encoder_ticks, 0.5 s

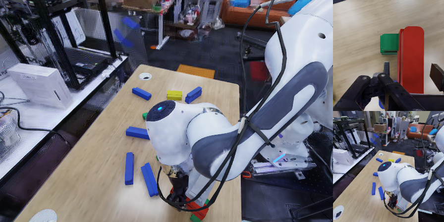R joints 35 13 -3 -121 24 121 43, 406 334 124, -33 20 -92, 46 89 3, 62. Camera 478 506 686, 8 -69 -72, -99 -16 5
2443,2201,2009,677,2320,3427,2536,62

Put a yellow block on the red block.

2406,2116,1986,677,2302,3346,2587,77
